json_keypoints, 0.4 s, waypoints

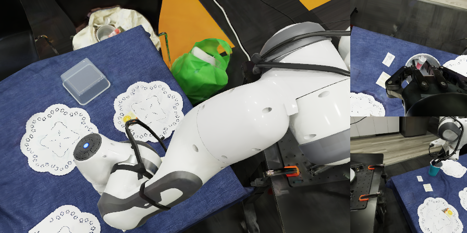R 592 147 94, -19 28 -94, 82 57 0, 33. Camera 515 322 1090, -6 -42 -91, -99 15 0
{"arm": {"points": [615.2, 114.0, 206.7, 570.1, 132.2, 93.8, 614.1, 162.6, 93.8]}}

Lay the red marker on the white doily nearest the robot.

{"arm": {"points": [618.3, 117.2, 202.5, 586.3, 145.5, 89.9, 603.1, 156.6, 89.7]}}
